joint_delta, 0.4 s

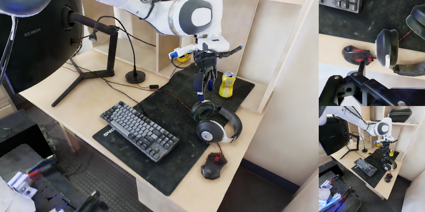R joints 0 35 -25 -86 -1 116 66, 631 -277 198, -15 -22 -97, 99 3 -16, 88. Camera 64 -470 638, 62 44 -65, 58 -82 0

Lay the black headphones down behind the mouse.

R507519490521493491505500
